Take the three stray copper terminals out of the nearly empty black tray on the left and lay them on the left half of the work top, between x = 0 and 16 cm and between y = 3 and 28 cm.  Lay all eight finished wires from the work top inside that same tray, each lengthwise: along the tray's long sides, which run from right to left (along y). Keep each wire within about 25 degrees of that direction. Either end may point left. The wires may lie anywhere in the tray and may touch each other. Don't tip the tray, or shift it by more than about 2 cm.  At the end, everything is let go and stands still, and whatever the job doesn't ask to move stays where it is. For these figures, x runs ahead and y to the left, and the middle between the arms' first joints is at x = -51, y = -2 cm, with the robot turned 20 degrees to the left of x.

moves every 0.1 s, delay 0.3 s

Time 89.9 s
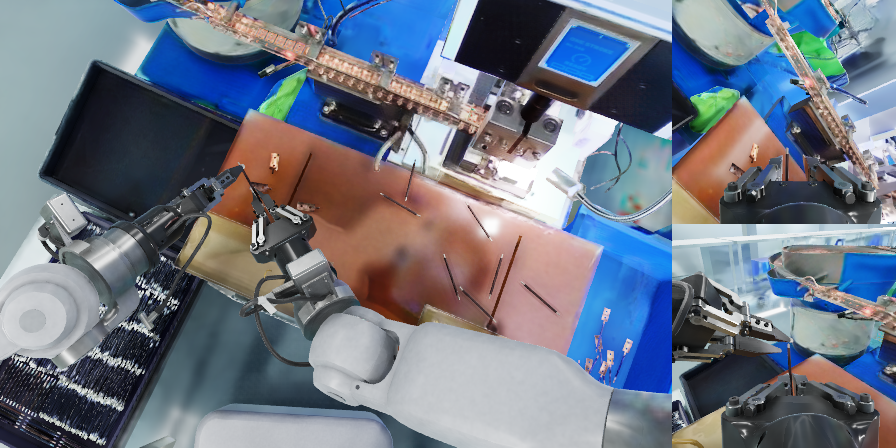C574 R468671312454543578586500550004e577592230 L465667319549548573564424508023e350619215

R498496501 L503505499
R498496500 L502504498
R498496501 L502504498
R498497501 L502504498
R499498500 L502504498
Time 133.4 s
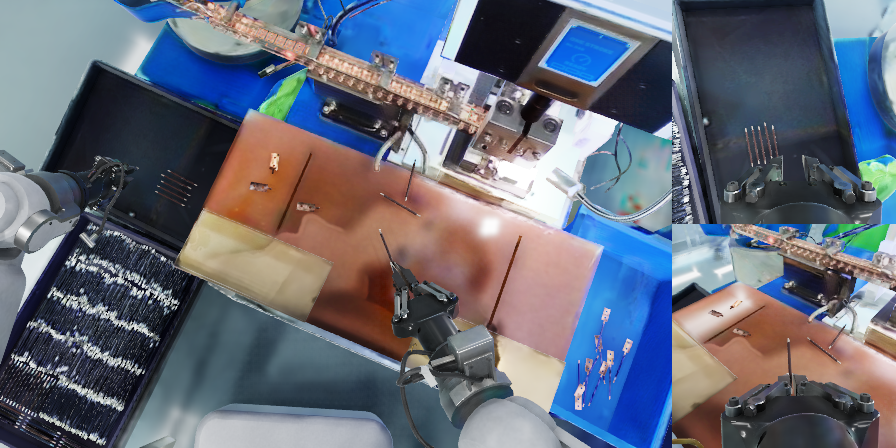C574 R517679287470561574593501537003e608596184 L406711334513584553555450567022e371662209

R455495515506495503498 L523437492513511498500
R455493518506496503498 L536446487513512497500
R456493519506496503498 L543453483513511497500e487494486
R457491522506496503498 L554469477512512498500e490498484
R459490524506496503498 L559479475512512498500
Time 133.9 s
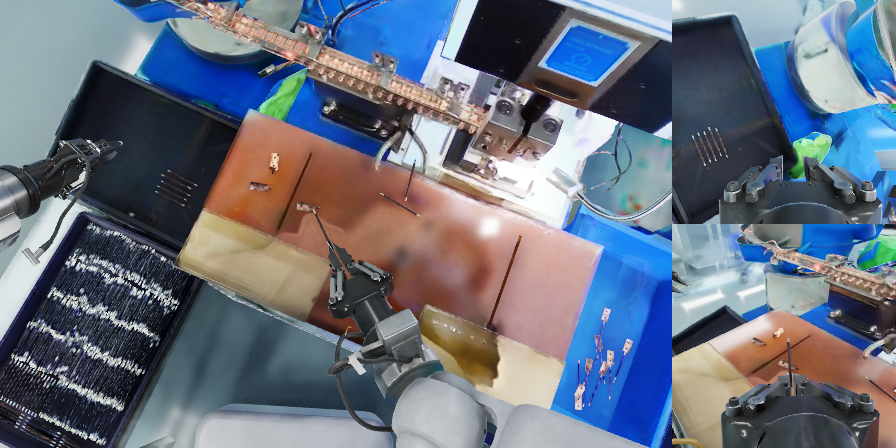C574 R494677294461552576589501545003e598595207 L414679332528570566563434542022e363658203

R464488527505497502498 L564492474511512498500
R468488527 L565497475511511498500
R475488524 L564503482506507498500
R481489521 L561506488501503499500e522515514
R490492516 L549506499e522512519
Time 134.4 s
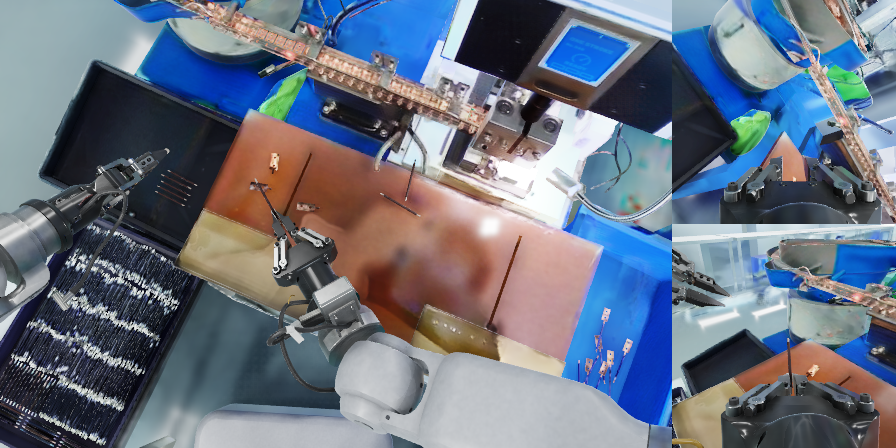C574 R472673307454544577586500551003e585597224 L444665321546550573565425511022e362661198

R492493511 L538506506
R496495506 L521508510
R497496502 L512508509
R499497501 L504504506
R499497501 L502501502
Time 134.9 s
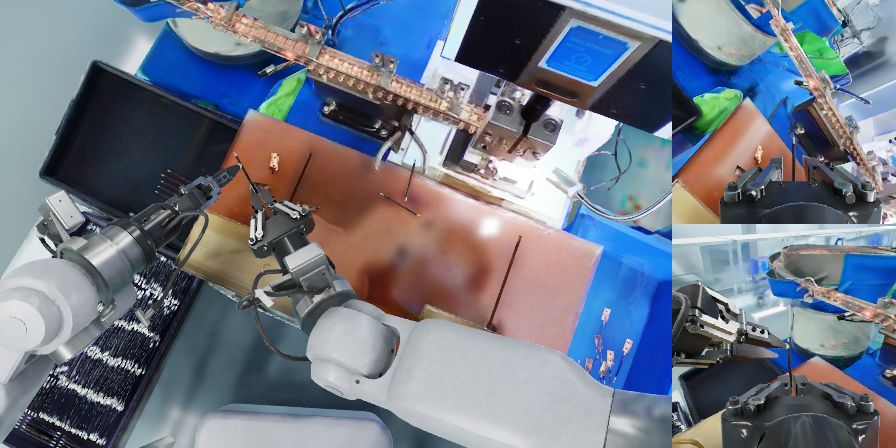C574 R467670314454543578586500551003e579597229 L465669319549549572565424508022e371667202

R499497501
R499497501
R499497501
R499498501
hold
hold
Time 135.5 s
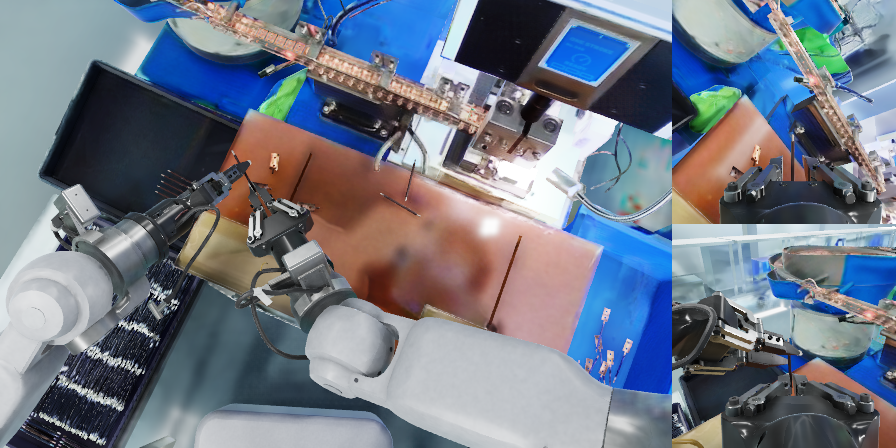C574 R467670314454543578586500551003e579597229 L466670321549549572565424508022e373667204

hold
hold
L500500500500500500478
L500500500500500500478
L500500500500500500487
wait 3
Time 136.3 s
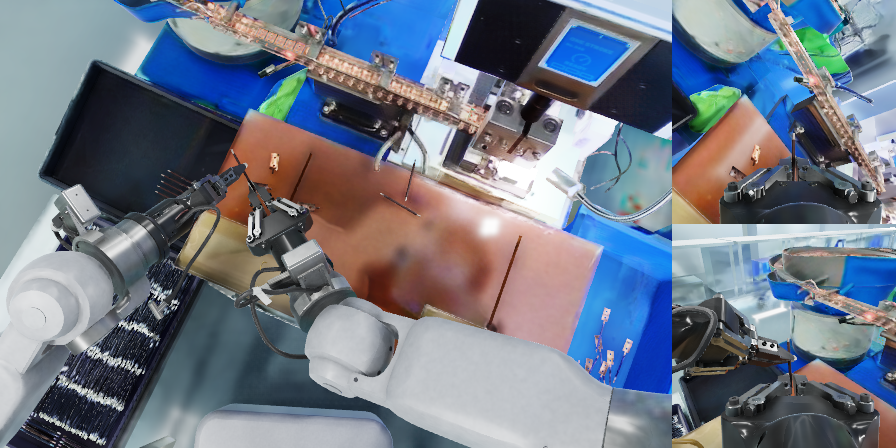C574 R467670314454543578586500551004e579597229 L466670321549549572565424508004e373667204

R500499500500500500516
R500498500500500500516 L500499500
R504497495500500500512 L489499503
R508496490 L479499506
R518497487499502500500 L458501512499498500497
R524498486498503499500 L448503514497497500497
R532501489496507499500 L435504518493492502497
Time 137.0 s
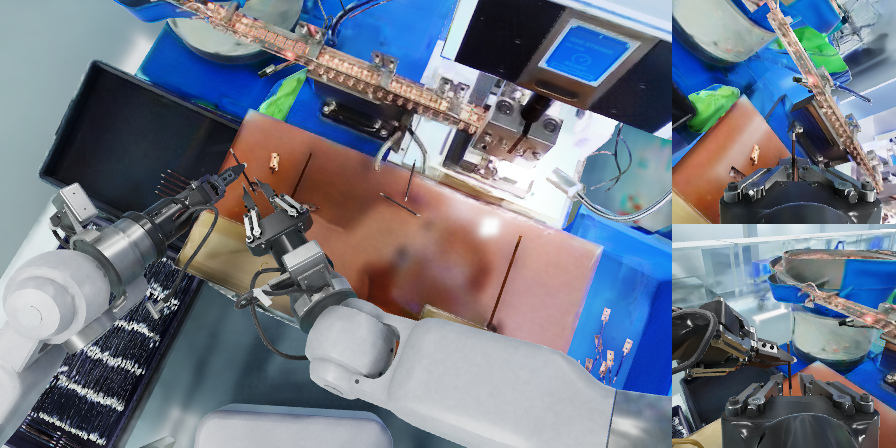C574 R467668313454542578586500551017e580596228 L465669322549549572564424508004e372666203

R536502493494511499500 L430503519489489503497
R537505498493513498500 L430506520488487503497
R536504501494513499500 L430512520488487503497
R536505504494513499500 L438529514487487503497e491485507
R537508506493513498500 L443540511487487503497e494489506
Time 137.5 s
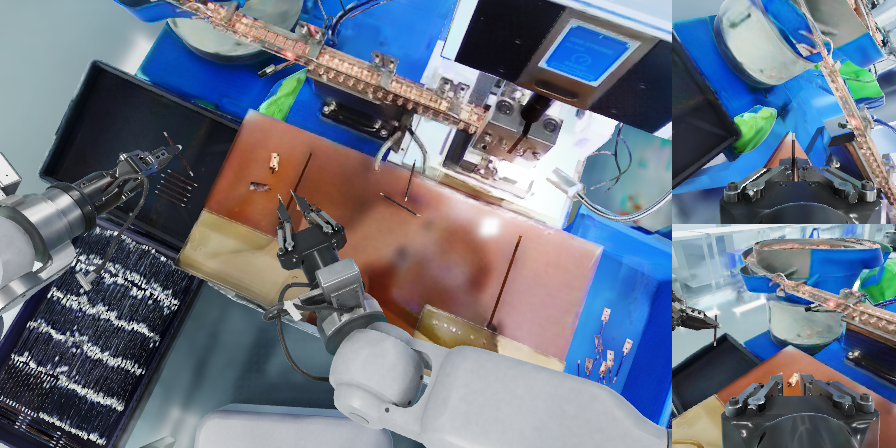C574 R482668309465548580592502539017e587594221 L437671330540559570564427524004e365660203

R535507508494513498500 L459557504486488503497
R537507511494513499500 L469565500486488503497
R537509510494513499500 L483570495486488503497
R538509512494514498500 L487571493486488503497
R535513511494514498500 L492572492486489502497
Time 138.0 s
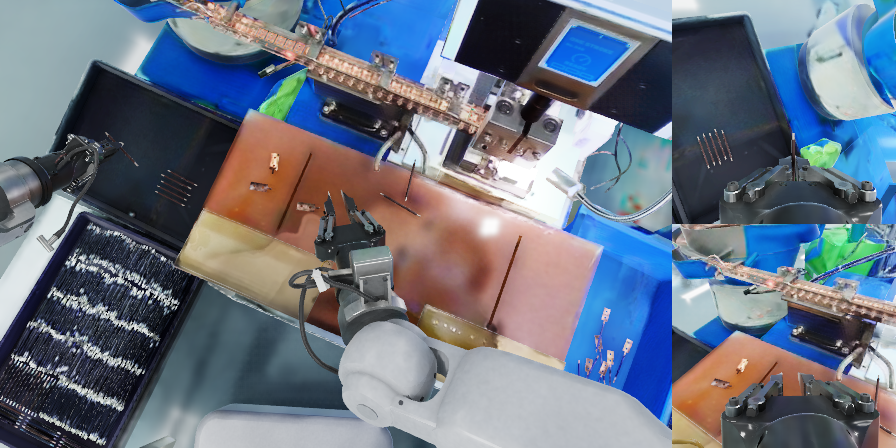C574 R500672311485558580599504516017e590594219 L410690336521576562559440553004e363656207

R534514511494513498500 L490573492486488502497
R533519510493513499500 L491572495486488503497
R532521510493514498500 L493571496486488503497e536512522
R526524509494512498500 L495567499490491502497e535510520
R521525509495511499500 L497563500493494501497
